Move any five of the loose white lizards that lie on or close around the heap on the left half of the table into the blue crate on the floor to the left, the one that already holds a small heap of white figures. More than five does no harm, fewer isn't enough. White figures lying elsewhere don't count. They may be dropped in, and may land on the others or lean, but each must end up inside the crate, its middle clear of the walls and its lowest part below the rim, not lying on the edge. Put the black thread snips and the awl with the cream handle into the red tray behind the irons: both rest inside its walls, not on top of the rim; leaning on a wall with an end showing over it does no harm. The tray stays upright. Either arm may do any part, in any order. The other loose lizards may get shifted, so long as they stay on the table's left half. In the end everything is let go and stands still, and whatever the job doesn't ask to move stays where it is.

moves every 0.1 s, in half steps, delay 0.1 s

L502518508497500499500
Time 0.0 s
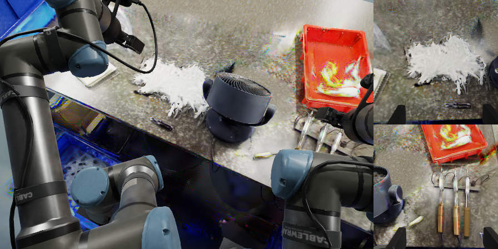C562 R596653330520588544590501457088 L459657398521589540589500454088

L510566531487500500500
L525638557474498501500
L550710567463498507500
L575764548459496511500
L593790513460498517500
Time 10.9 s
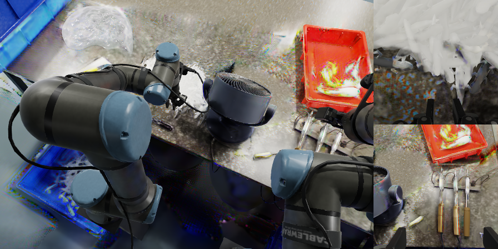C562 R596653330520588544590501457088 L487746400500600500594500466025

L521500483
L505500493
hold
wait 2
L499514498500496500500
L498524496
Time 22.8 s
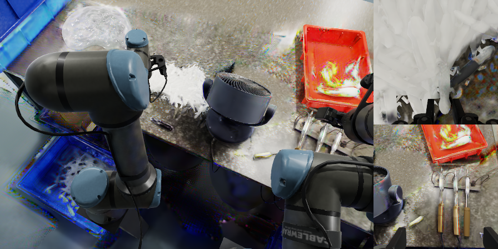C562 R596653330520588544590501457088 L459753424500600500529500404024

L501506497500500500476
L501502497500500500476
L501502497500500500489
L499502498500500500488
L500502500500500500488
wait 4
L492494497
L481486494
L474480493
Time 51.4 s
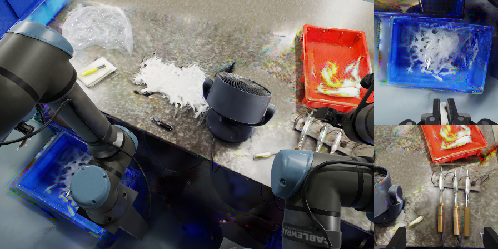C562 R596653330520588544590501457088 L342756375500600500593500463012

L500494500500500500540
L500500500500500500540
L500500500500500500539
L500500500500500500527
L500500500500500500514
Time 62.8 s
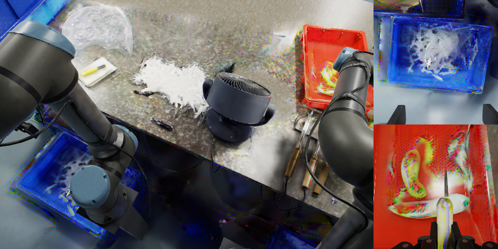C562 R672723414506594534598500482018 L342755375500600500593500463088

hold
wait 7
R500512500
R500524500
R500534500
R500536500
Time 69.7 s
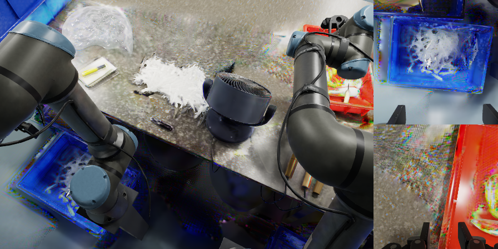C562 R624710428499595532600500503036 L342755375500600500593500463088

R258398502497468499500
R264400472497468499500
R247400441495466498500
R273410446497470499500
R300418426497470499500
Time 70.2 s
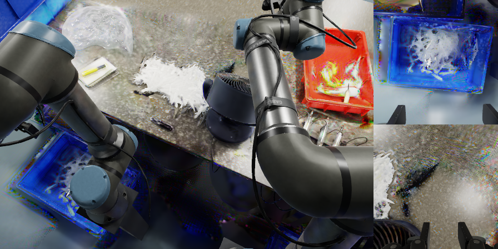C562 R566685422491595529595500530036 L342755375500600500593500463088

R306424403497468499500
R326432411496472497500
R366446412499476498500
R384454412499478498500
R366446394499474498500
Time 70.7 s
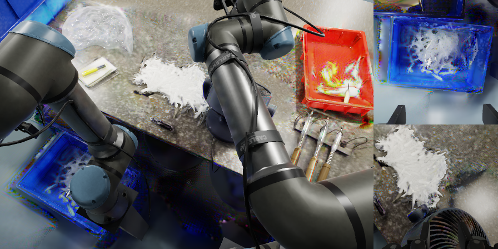C562 R530670404487596525587499549036 L342755375500600500593500463088

R422468431499484498500
R467490469499492498500
R492500493
R500504500
hold
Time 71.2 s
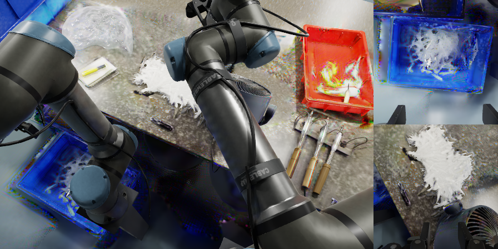C562 R516664393485596524582498557036 L342755375500600500593500463088

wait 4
R493516503
R472550511498494501500
R442598522498486501500
R414646524497476499500
R396684515497472499500
R390708498497468499500
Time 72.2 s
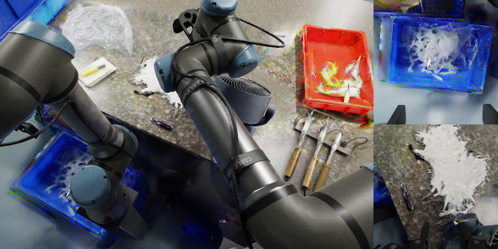C562 R505683396483596521576499565036 L342755375500600500593500463088

R393718476497468499500
R405710460497468499500
R420692445497470499500
R440662440497474499500
R458624445499480498500
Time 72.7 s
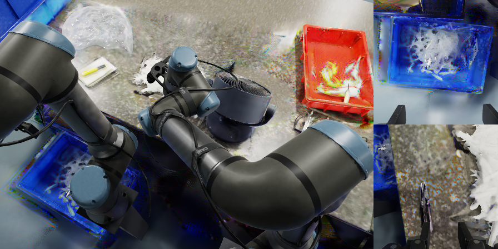C562 R483729389480597514558500582036 L342755375500600500593500463088

R475578463500486500500
R488534484500494500500
R496508497
hold
hold
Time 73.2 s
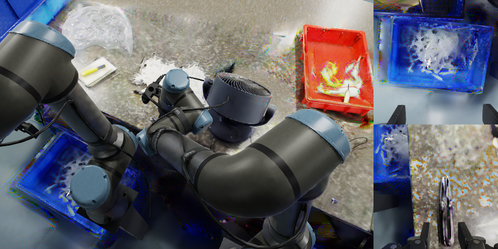C562 R479743382479597512551500586036 L342755375500600500593500463088

hold
R496510506500500500510
R494522510500498500510
R490530512500498500509
R490528512
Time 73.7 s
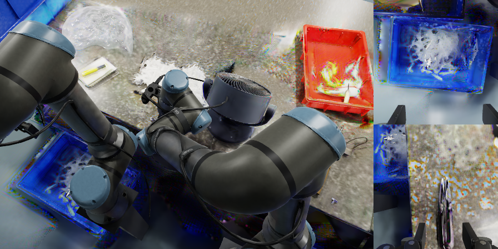C562 R478745384480597512551500586046 L342755375500600500593500463088

R490528512
R490528512
R492526511500498500500
R495516507
R497510504
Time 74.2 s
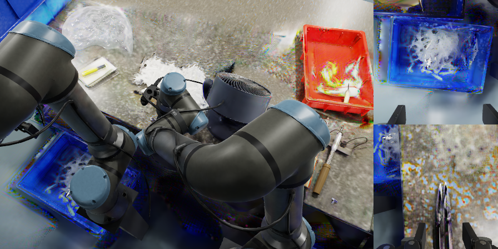C562 R476751386480597512550500586046 L342755375500600500593500463088

R498508501
R498510501
R500512500
R501512497
R501512497
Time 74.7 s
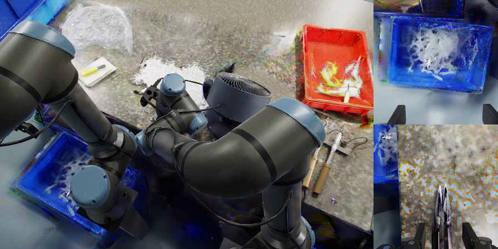C562 R476753386479597512550500587046 L342755375500600500593500463088

R499508498500500500460
R500504500500500500460
R500502500500500500460
R502502499500500500473
R502502499500500500479
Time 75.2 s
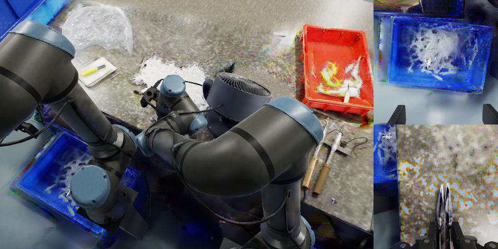C562 R476755386479597512550500587022 L342755375500600500593500463088

R502500499500500500479
R502500499500500500479
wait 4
R502488499
R502476499
R500466500
R497462504
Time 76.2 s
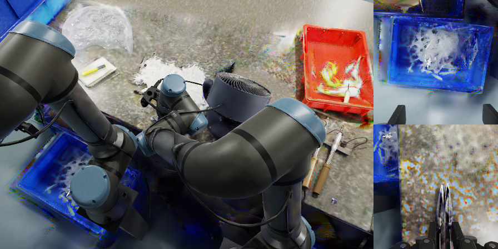C562 R477753386480597511550500587021 L342755375500600500593500463088

R497460504
R496472502
R496484502
R496494502
R498494501
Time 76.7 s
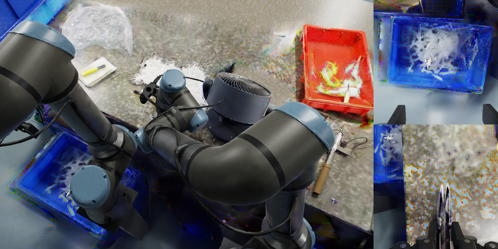C562 R476748386480597512550500587021 L342755375500600500593500463088

R498494501
R499496503
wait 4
R503490505
R511462519500506500490
R526420534500514500490
R541376549500522500490
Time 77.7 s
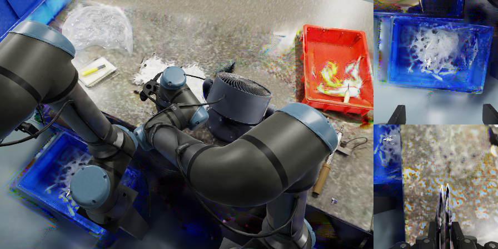C562 R477743388480597512551500586021 L342755375500600500593500463088

R561340553500524500490
R577312549501528502490
R594294534503530501490
R604286516503532501490
R610290498502530499490
